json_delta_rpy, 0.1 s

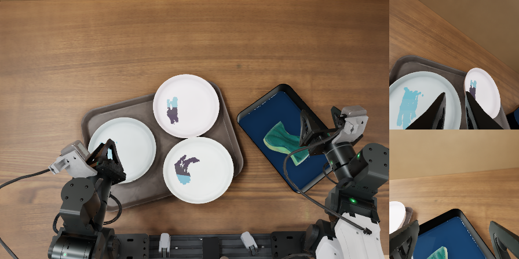R 294 -259 167, 95 19 -25, 15 -97 -18, 79. L 227 233 159, 93 -4 -38, 19 -82 54, 24. Camera 32 24 890, 30 1 -95, -2 -100 -1

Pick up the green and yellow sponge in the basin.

{"right": {"position": {"x": -0.9, "y": 0.4, "z": -6.9}, "rotation": {"roll": -1.7, "pitch": 2.1, "yaw": 2.6}}, "left": {"position": {"x": -4.7, "y": 0.4, "z": -4.7}, "rotation": {"roll": -2.1, "pitch": 2.9, "yaw": 1.4}, "grip": 0.24}}
